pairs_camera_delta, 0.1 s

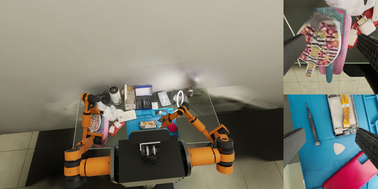R 145 268 1411, -40 44 80, 12 -84 52, 73. L -372 191 1356, 5 55 84, 100 -8 0, 73. Camera 1440, -3 -54 -84

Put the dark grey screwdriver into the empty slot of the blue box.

R: position x=-31 y=+44 z=+11 rotation rx=-1.0 ry=-7.9 rz=-7.8 | L: position x=+0 y=+0 z=+0
